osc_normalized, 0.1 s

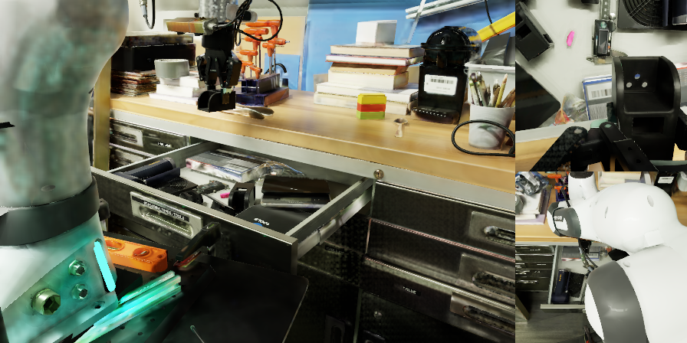R 545 69 411, -4 2 -100, 37 93 1, 45. Camera -294 -398 584, 86 37 -35, 40 -92 0

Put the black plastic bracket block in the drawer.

[-0.057, 0.051, -0.046, 0.005, -0.002, 0.026, 0.88]
